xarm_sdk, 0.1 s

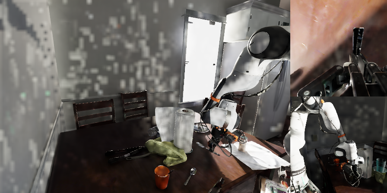R 344 -326 66, 16 -4 -99, 26 97 0, 11. Camera 200 573 604, 59 -77 -23, -79 -61 1
arm.set_servo_cartesian([343.6, -326.4, 66.4, 180.0, 9.7, 164.9])
arm.set_gripper_position(109)

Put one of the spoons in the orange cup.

arm.set_servo_cartesian([341.7, -323.5, 72.4, 179.8, 9.7, 164.7])
arm.set_gripper_position(0)
